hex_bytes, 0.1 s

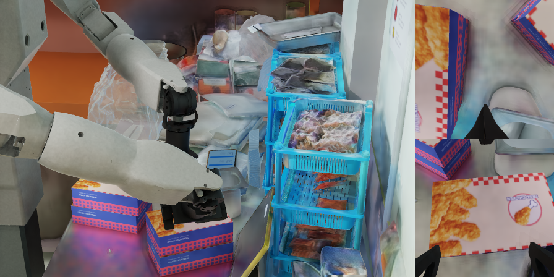R -42 790 1222, -19 72 67, 96 0 27, 90. L -79 798 1378, -7 99 -11, -46 6 88, 0. Camera 938, 0 44 90, 100 0 0

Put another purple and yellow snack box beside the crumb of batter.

7E181D7EE81A7FD7E10007FB7DF8097F67F17CEFFF
